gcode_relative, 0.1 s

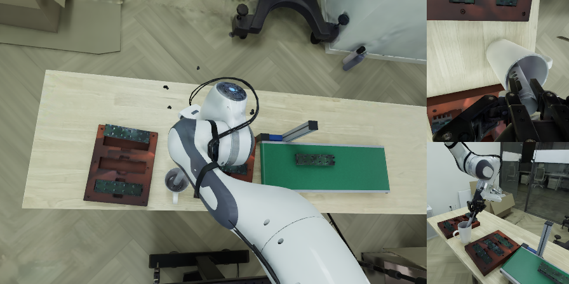R 549 131 190, -35 18 -92, -92 9 37, 22. Camera 454 204 1004, 20 -18 -96, -3 -98 18

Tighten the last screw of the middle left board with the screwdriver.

G91 G1 X0.4 Y0.0 Z0.4 A0.0 B0.0 C0.0 S63.0
